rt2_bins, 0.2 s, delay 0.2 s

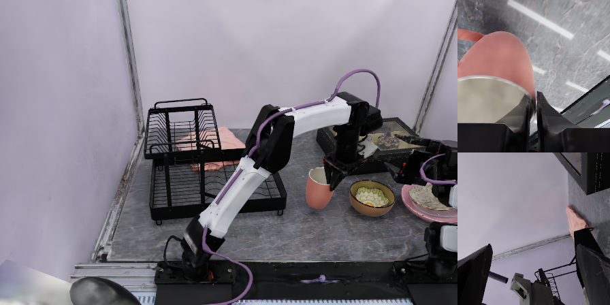R 289 -266 191, 97 13 -19, -21 21 -95, 84. L 215 -76 126, 7 -9 -99, -86 -51 -1, 4. Camera -625 226 790, 83 -1 -55, 0 -100 0

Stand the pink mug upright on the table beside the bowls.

0 128 128 128 128 128 128 0 127 128 121 128 128 127 255
